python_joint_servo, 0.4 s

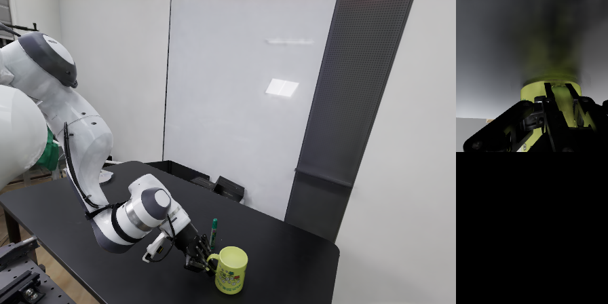R joints 61 73 -44 -136 5 184 106, 467 -125 33, 21 -67 -71, 96 28 1, 18. Camera -14 -370 573, 85 43 -29, 48 -87 13
arm.servo_j([1.063, 1.269, -0.771, -2.379, 0.091, 3.218, 1.850])
arm.gripper.move(0.018)

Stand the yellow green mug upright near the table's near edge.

arm.servo_j([0.616, 0.737, -0.685, -2.455, -0.062, 3.124, 1.538])
arm.gripper.move(0.000)
